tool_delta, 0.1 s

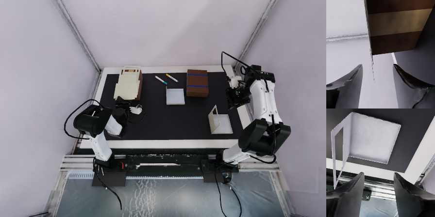R 367 662 388, -7 97 24, 97 1 25, 43. L -303 765 500, -5 15 99, 0 99 -15, 42. Camera 855, -2 87 49, 100 3 0

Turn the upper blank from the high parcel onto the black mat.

R523461493506519482508 L504493508503502499494
